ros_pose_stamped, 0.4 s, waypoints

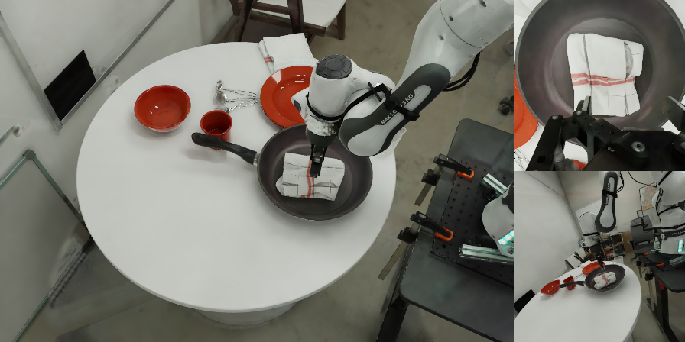R 488 77 138, 1 0 -100, -28 96 0, 88. Camera 303 766 1192, 24 -48 -84, -89 -46 0
pose: {position: {x: 0.4881, y: 0.0768, z: 0.1380}, orientation: {x: -0.141, y: 0.990, z: -0.002, w: 0.002}}
gripper: {position: 0.0876}

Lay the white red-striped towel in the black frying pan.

pose: {position: {x: 0.4906, y: 0.0785, z: 0.1404}, orientation: {x: -0.142, y: 0.990, z: 0.001, w: 0.001}}
